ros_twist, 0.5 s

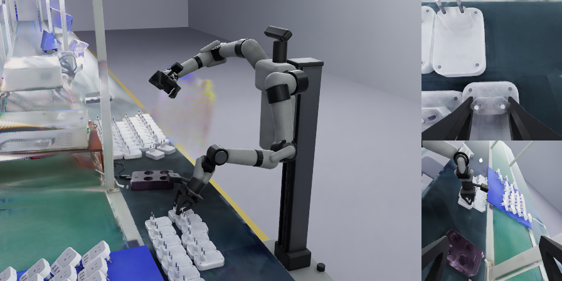R 442 -160 356, 15 97 -18, 76 1 65, 89. L 540 314 35, 64 1 -76, 1 -100 -1, 34. Camera 921 1695 819, -32 -88 -34, -94 35 0

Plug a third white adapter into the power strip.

right_twist: {linear: {x: 0.000, y: 0.000, z: 0.000}, angular: {x: 0.00, y: 0.00, z: 0.00}}
right_gripper: {position: 0.090}
left_twist: {linear: {x: 0.000, y: 0.002, z: 0.003}, angular: {x: 0.00, y: 0.00, z: 0.00}}
left_gripper: {position: 0.000}
